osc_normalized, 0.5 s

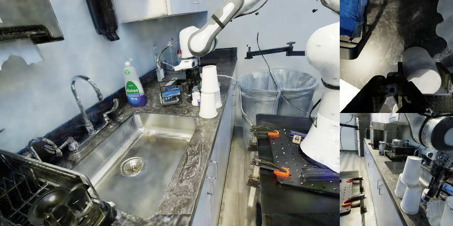R 497 -266 41, -8 9 -99, -79 -62 0, 50. Camera 277 564 431, 37 -80 -48, -93 -35 -14

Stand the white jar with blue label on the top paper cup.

[0.009, 0.000, 0.417, 0.008, 0.001, 0.002, 0.83]
